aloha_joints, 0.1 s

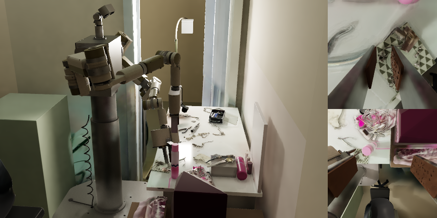R joints 11 35 -113 -81 -95 -121, 423 -359 293, 1 0 -100, 0 -100 0, 83. L joints 37 107 -68 -43 66 -37, 382 -196 30, 19 -35 -92, -79 -61 7, 21. Camera 523 -1775 890, -10 93 -34, 99 11 0
[0.653, 1.866, -1.188, -0.745, 1.151, -0.648, 0.25, 0.185, 0.615, -1.970, -1.418, -1.662, -2.117, 0.99]

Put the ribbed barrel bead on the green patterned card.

[0.561, 1.870, -1.213, -0.856, 1.203, -0.502, 0.24, 0.185, 0.615, -1.970, -1.418, -1.662, -2.117, 1.00]
